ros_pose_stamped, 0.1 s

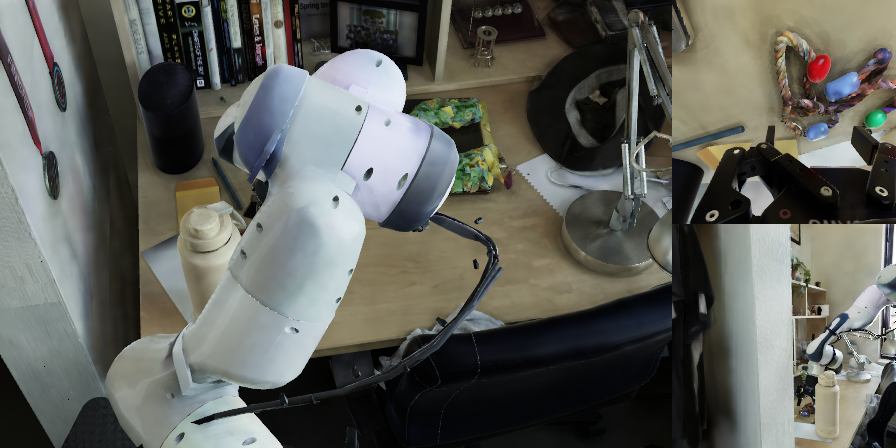R 510 166 27, -15 43 -89, -94 -33 0, 82. Camera -338 -253 1175, 61 19 -77, 28 -96 -1
pose: {position: {x: 0.5097, y: 0.1664, z: 0.0267}, orientation: {x: -0.792, y: 0.564, z: 0.192, w: 0.135}}
gripper: {position: 0.0820}

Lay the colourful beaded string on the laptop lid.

pose: {position: {x: 0.5162, y: 0.1643, z: 0.0110}, orientation: {x: -0.799, y: 0.558, z: 0.187, w: 0.125}}
gripper: {position: 0.0773}
